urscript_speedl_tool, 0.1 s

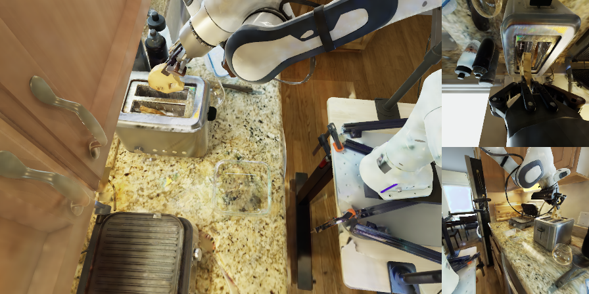R -132 541 501, -63 77 6, -10 0 -100, 13. Camera 828, 0 89 46, 100 0 0

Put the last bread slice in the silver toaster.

speedl(in_tool([0.066, 0.002, 0.080, 0.00, 0.00, 0.00]), a=5)
rq_move(215)
